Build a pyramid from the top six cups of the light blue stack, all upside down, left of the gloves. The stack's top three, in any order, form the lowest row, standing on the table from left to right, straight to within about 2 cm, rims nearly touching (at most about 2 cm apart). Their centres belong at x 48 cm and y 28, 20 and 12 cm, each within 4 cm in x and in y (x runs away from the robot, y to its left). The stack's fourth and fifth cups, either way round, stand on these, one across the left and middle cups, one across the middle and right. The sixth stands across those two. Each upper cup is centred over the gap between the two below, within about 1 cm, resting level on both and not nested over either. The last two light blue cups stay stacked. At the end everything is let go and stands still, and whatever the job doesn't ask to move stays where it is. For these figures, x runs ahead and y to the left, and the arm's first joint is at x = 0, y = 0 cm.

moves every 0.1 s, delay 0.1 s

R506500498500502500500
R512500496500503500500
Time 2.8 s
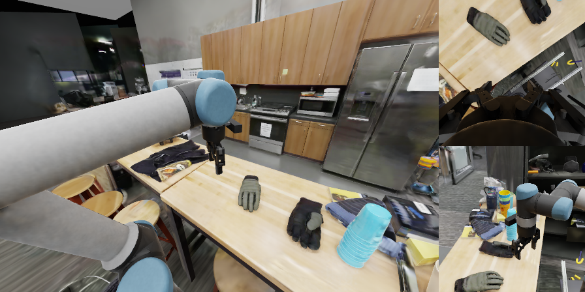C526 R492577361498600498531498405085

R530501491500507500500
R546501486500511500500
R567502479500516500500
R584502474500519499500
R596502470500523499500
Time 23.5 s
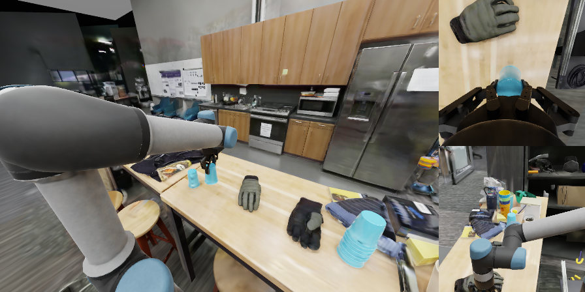C526 R483616411500600500449499414052

R469555517
R481547509
R490535504
R494525501
R496516500
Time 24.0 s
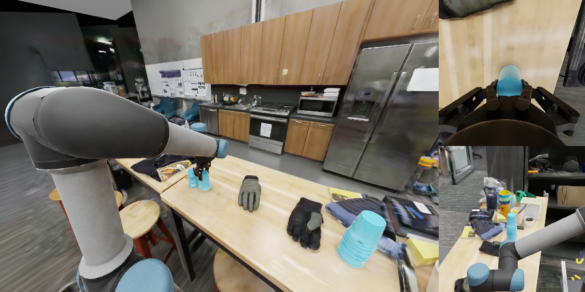C526 R471632419500600500449500414052

R497510499
R498506499
R498504498
R498502498
R498502498
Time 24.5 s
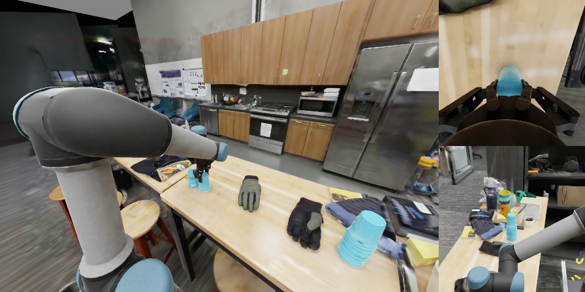C526 R471636419500600500449500414052

R499501499
hold
hold
hold
R500500500500500499533
R500499500500500499533
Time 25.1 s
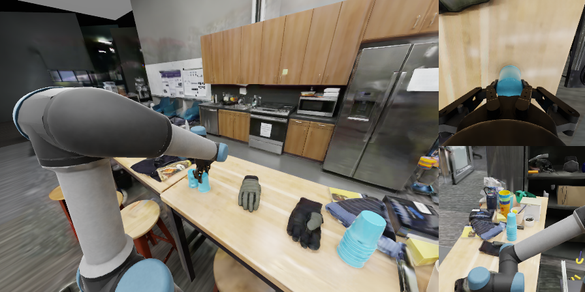C526 R471636418500600499449499414052

R500498500500500499533
R500497500500500500533
R500490500500500500525
R501482500500500500510
R505465498
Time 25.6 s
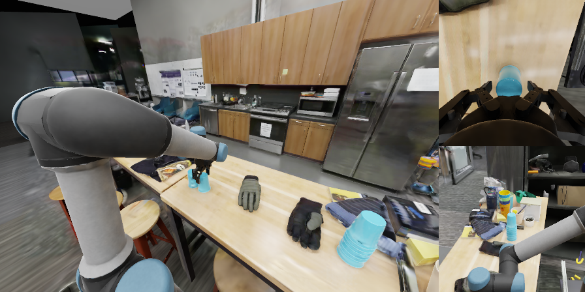C526 R470636418500600499449499414084

R510450495
R528442483
R546439471
R566446458
R580454448
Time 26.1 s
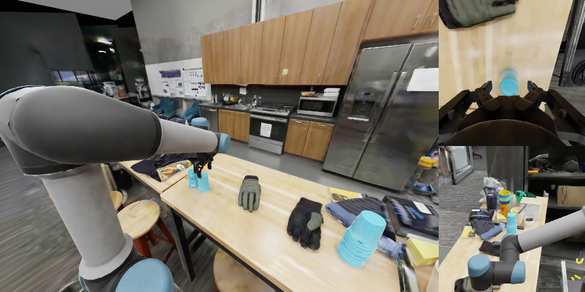C526 R476623414500600499449499414084

R590462440
R595469436
R597474433
R598477431
R599478431
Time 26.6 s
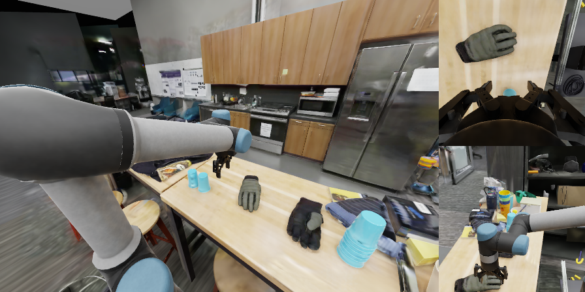C526 R503613398500600499449499414084

R599478430
R600477431
R600477430
R600477430
R600478430
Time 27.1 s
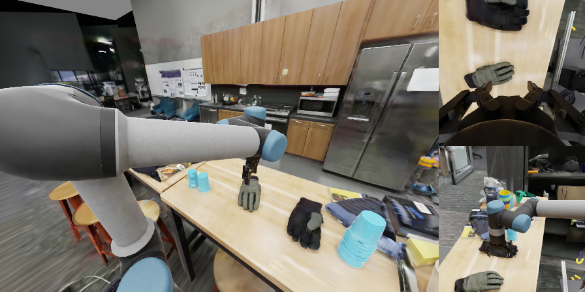C526 R532607378500600499449499414084

R600478430
R601478430
R601478430
R601479430
R601479430
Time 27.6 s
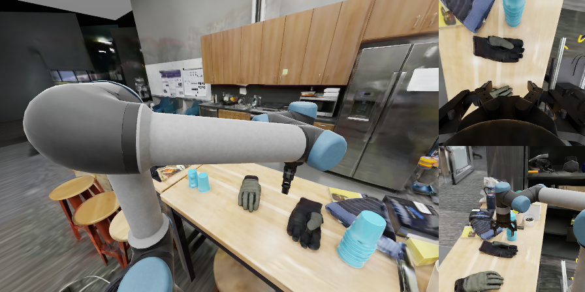C526 R563601358500600499449499414084

R601480430
R599483431
R598486431
R587495438
R577502445
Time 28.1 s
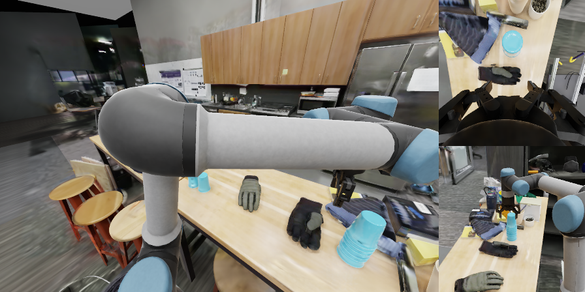C526 R593595338500600499449499414084

R557509459
R540514471
R524512482
R514508490
R508504494
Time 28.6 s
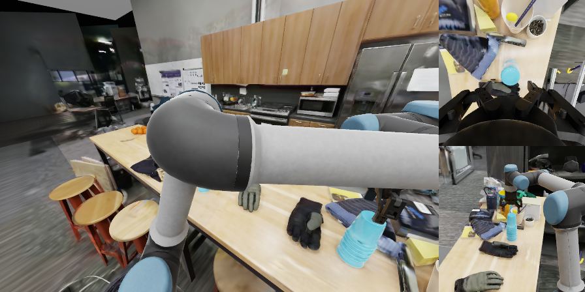C526 R609598327500600499449499414084

R505501496
R504500497
R503499498
R502499498
R502499499
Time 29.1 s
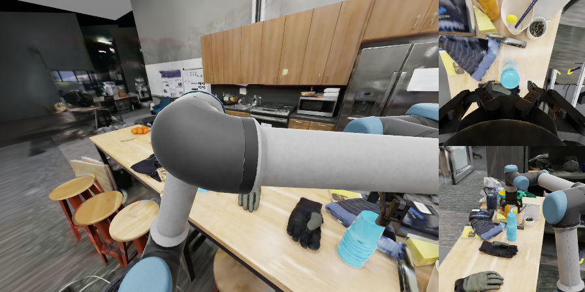C526 R610599326500600499449499414084

hold
hold
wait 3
R499506500
R499512500
R499524500
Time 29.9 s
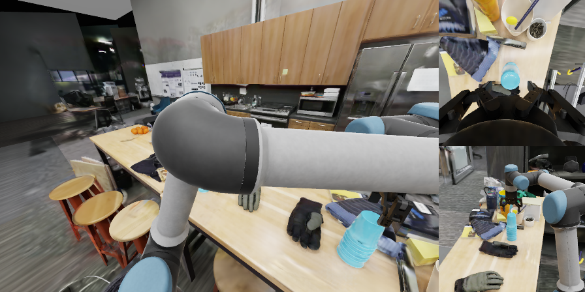C526 R611599326500600499449500414084

R498535500
R498537500
R498536500
R498529500
R498522500
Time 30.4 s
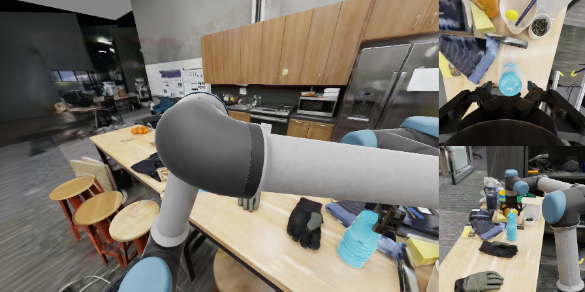C526 R611607326501600499449500414084

R498514500500500501460
R498508500500500501460
R498505500500500501460
R498503500500500501460
R498503500500500500460
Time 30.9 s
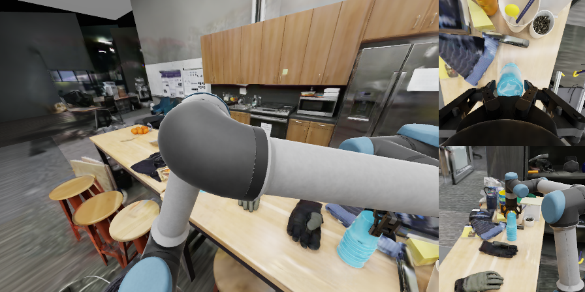C526 R611610326500600499449500414061

R498503500500500500460
R498503500500500500460
R498502500500500501460
R498502501500500501460
R498502501
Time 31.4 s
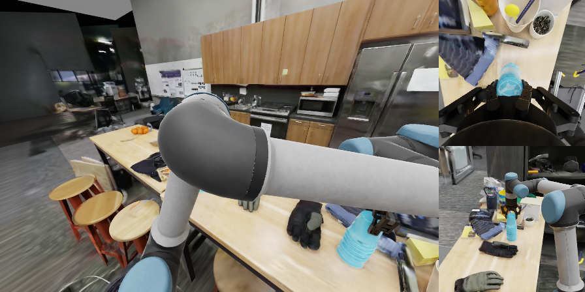C526 R611611326501600499449500414052

R498495501
R498489500
R498469500
R499451500
R499431501
R499417501
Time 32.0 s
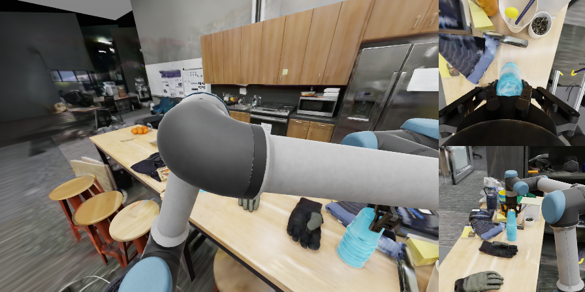C526 R611605326499600499449499414052

R492419505
R485426510
R467444522
R450460534
R433481546
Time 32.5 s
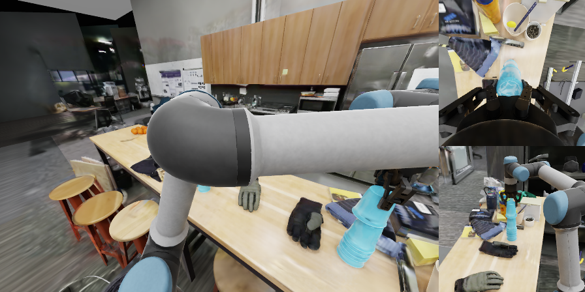C526 R607585328499600499449499414052

R420497554
R412511559
R408520562
R406526563
R406529563
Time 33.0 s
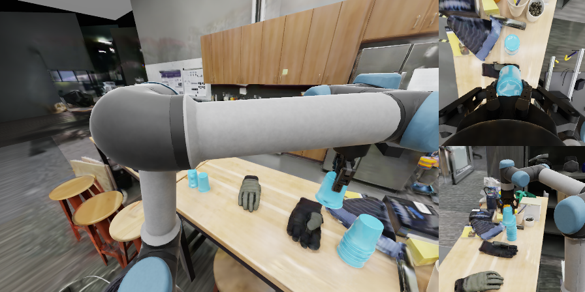C526 R585584344499600499449499414052

R405531563
R405531563
R405532563
R405532563
R405532563
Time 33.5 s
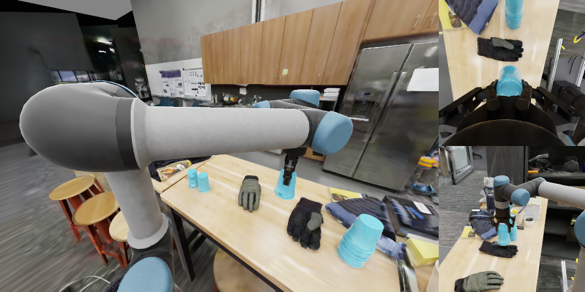C526 R560593361499600499449499414052

R405532563
R405531563
R405531562
R405532562
R405533562
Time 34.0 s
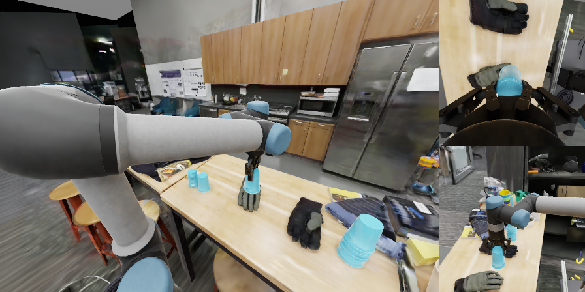C526 R529604382500600499449499414052

R406536561
R407540560
R414549555
R421557551
R439561538
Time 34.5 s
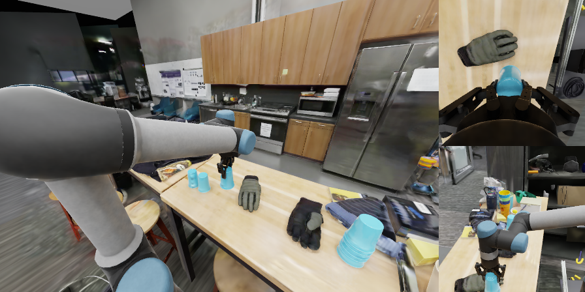C526 R501615400500600499449499414052

R455562527
R471554516
R482545509
R490533504
R494524501
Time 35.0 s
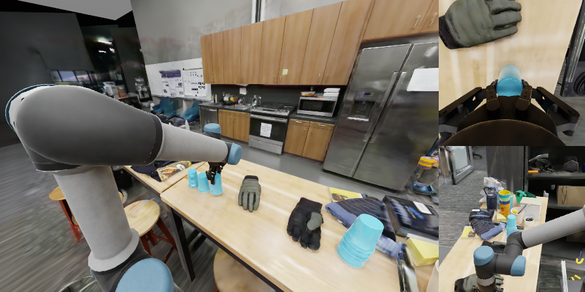C526 R489631408500600499449499414052

R496515500
R497509499
R497505499
R498503499
R498502500
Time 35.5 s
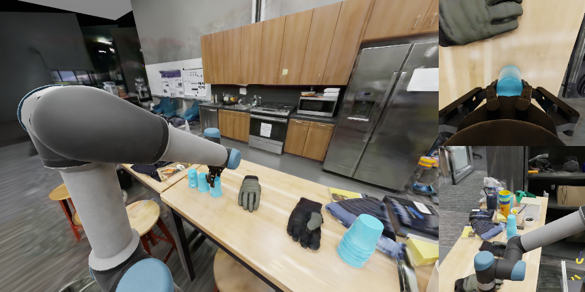C526 R488636408500600499449499414052

R498501500
hold
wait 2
R499500500500500500533
R500500500500500500533
R500499500500500500533
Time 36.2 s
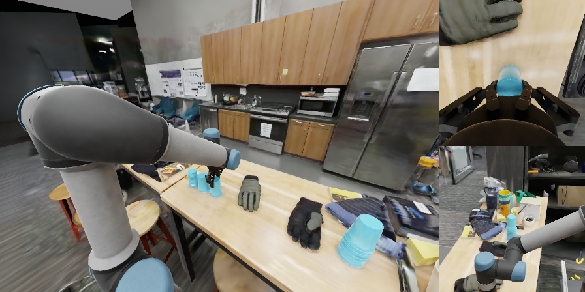C526 R488636408500600499449500414052

R500497499500500500533
R500490499500500500525
R500484499500500500510
R504467497
R508452496
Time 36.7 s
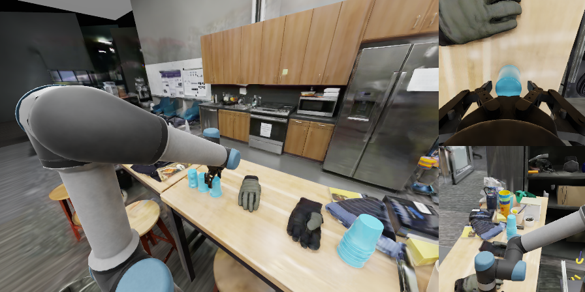C526 R487635408500600499449499414084

R526443485
R542439474
R562445460
R577452449
R587461441
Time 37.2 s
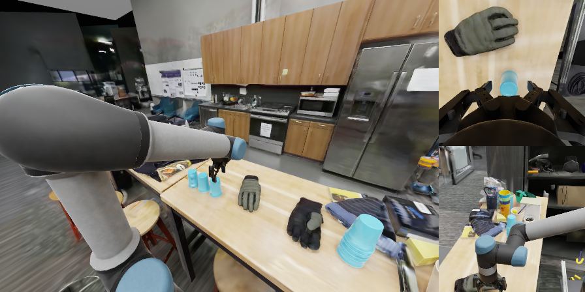C526 R496621402500600499449499414084

R592467437
R595471435
R597473433
R597475433
R598475432
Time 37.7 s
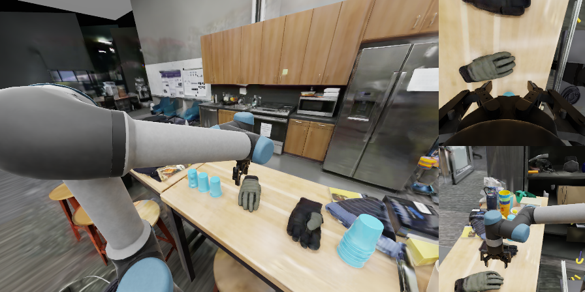C526 R520614386499600499449499414084

R598476432
R598477432
R598477432
R598477431
R598478431
